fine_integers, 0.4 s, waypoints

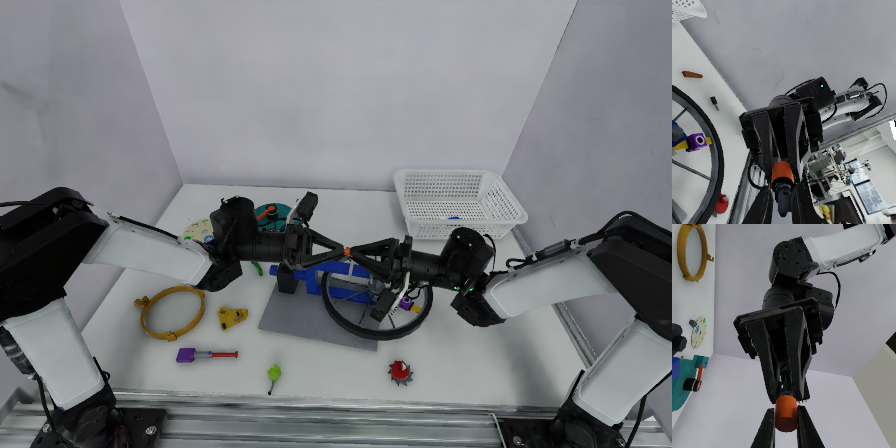R 236 -32 233, 17 98 9, -29 -4 96, 14. L 241 7 236, -3 -100 0, -50 1 87, 9. Camera -174 11 666, 75 0 -66, 2 -100 2
23616,-3162,23316,-1088,19234,20511,1425,24117,731,23570,15276,-4334,3847,941

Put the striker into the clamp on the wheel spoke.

23467,-3050,23282,-1053,19422,20521,0,24146,1963,23701,15308,-4349,3893,2196
